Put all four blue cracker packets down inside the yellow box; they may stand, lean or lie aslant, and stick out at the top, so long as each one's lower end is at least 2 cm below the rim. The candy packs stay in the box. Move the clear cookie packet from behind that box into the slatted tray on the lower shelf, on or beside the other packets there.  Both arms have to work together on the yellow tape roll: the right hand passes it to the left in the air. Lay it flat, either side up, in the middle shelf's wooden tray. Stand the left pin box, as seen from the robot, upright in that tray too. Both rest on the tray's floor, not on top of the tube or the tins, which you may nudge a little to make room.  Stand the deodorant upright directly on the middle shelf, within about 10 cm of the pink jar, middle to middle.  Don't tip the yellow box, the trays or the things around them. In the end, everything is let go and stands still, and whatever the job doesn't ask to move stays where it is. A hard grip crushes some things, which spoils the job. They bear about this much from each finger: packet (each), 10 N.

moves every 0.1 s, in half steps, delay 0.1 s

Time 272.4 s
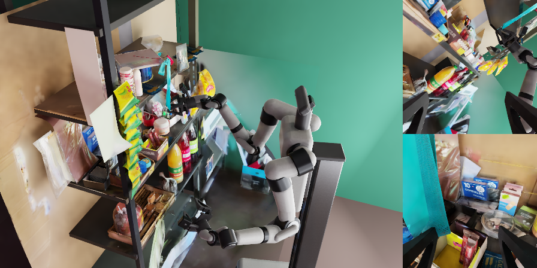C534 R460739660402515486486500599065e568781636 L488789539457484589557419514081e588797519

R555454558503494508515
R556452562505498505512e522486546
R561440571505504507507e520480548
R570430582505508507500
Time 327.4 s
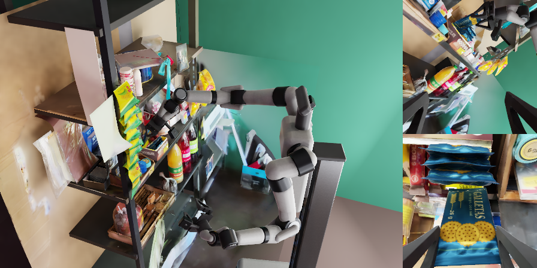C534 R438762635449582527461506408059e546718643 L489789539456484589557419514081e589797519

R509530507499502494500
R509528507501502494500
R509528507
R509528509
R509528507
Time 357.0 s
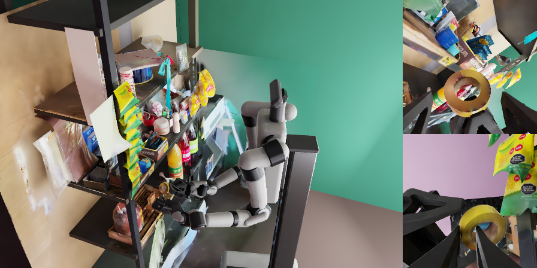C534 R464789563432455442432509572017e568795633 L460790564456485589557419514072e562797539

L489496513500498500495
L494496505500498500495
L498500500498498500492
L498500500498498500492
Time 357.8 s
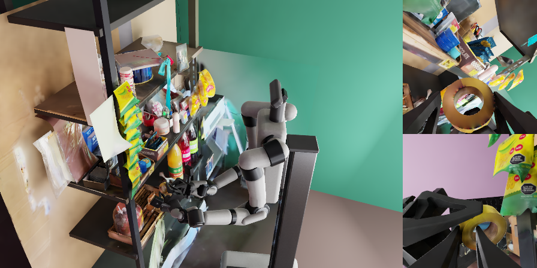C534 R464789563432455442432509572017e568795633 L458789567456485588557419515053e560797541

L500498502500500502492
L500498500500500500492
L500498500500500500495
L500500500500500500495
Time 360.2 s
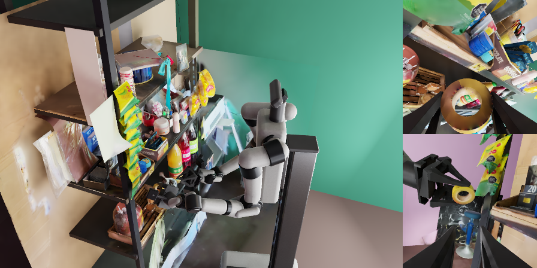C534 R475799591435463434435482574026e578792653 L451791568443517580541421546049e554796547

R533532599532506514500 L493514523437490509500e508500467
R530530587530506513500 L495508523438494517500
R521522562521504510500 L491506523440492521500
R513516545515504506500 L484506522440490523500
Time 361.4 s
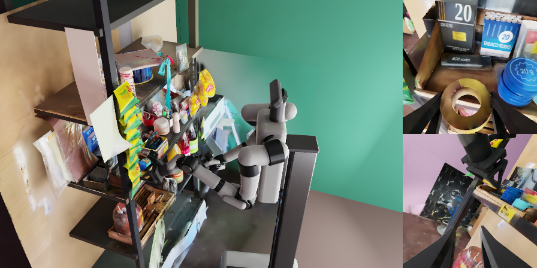C534 R483807616436474428444451567026e584785666 L431788586409539513514501599049e549793554

hold
hold
hold
hold
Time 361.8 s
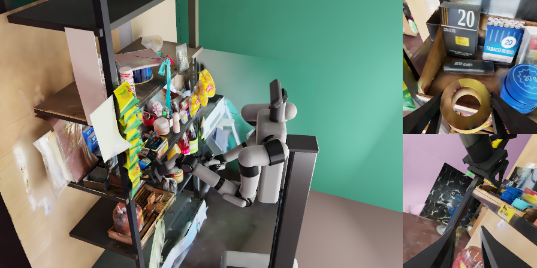C534 R483807616436474428444451567026e584785666 L430788586409539512513501599049e549793557

L484512504
L471522507
L467528508
L468512506e491488541
L472502505e493488547
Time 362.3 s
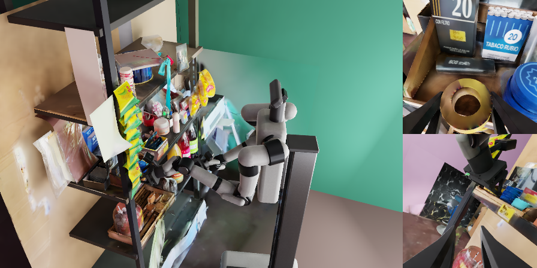C534 R483807616436474428444451567026e584785666 L426793588409539512514501599049e547792559

L479502506
L490508503
L496502496
L498498496
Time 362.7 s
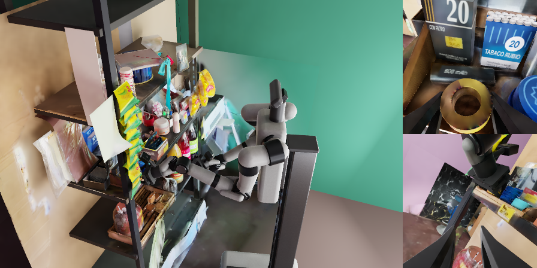C534 R483807616436474428444451567026e584785666 L423794589409539512513501599049e546790564

hold
hold
hold
hold
hold
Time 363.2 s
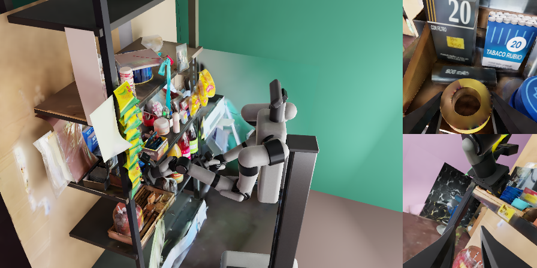C534 R483807616436474428444451567026e584785666 L422794589409539512513501599049e546790564

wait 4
L500500502500500498514
L500500502500500498508
hold
hold
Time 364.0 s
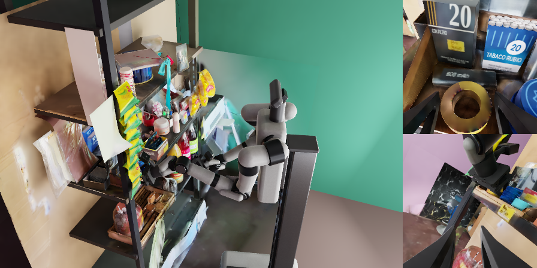C534 R483807616436474428444451567026e584785666 L422793589408538512513501599057e546790564

hold
hold
L524494495
L545488491
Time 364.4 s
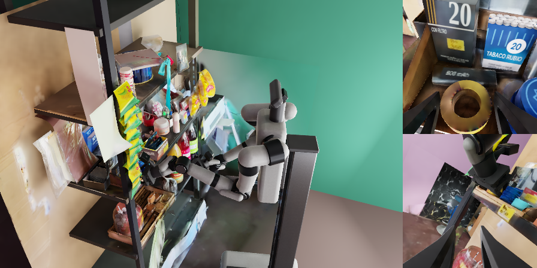C534 R483807616436474428444451567026e584785666 L423793589409539512513501599057e546790564

Re502498502 L534488494e530512495
Re502498502 L513506494e511504493
L528484495501504506500
Re502498500 L526482495503504506500e522510479
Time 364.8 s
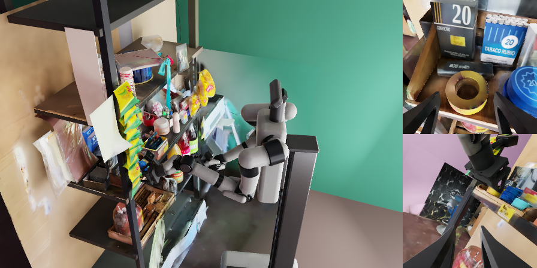C534 R483807616436474428444451567026e584785666 L427791588408538512513501599057e549792563

L540472495503506508500
L540476499503506508500
L538470500503506510500
L518488502503506506500
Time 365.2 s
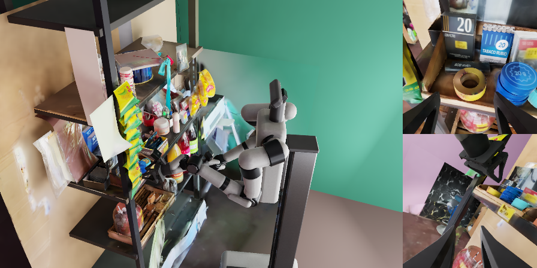C534 R483807616436474428444451567026e584785666 L434785586407533514516501599057e555795559

L508498503
L502494504
L502492502
L502492502
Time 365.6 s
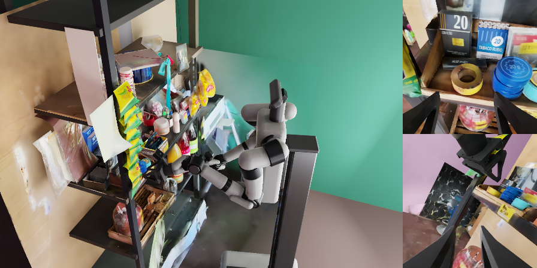C534 R483807616436474428444451567026e584785666 L436786586407532517518501598057e557795557

L502494504
L500496502
hold
hold
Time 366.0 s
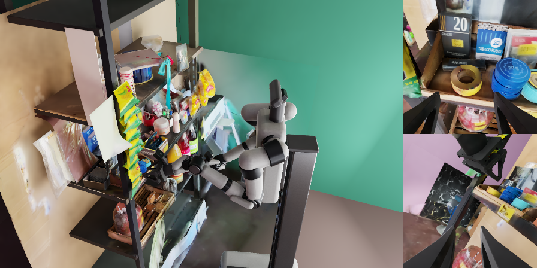C534 R483807616436474428444451567026e584785666 L436785587407531517518501598057e557796557

hold
hold
hold
hold
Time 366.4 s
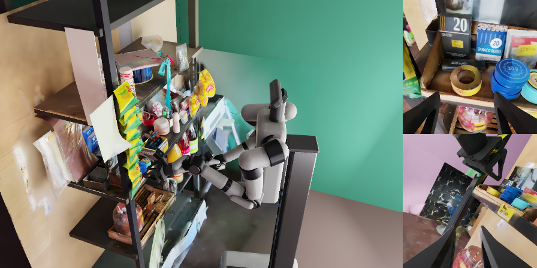C534 R483807616436474428444451567026e584785666 L436785587407531517518501598057e557796557

hold
hold
hold
hold
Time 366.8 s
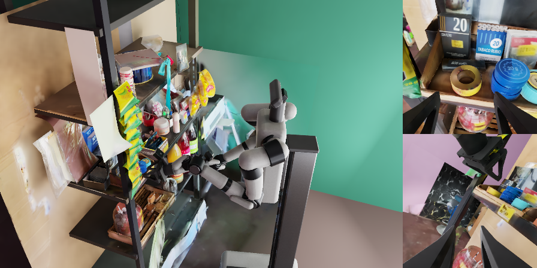C534 R483807616436474428444451567026e584785666 L436785587407531517519500598057e557796557

hold
hold
hold
hold
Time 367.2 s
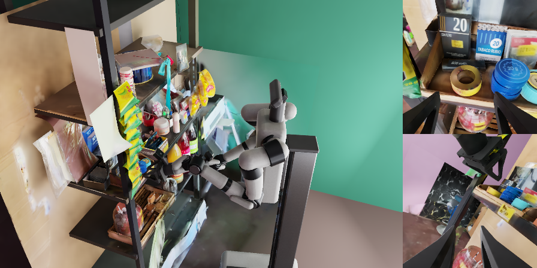C534 R483807616436474428444451567026e584785666 L436785587407531517519500598057e557796557

done
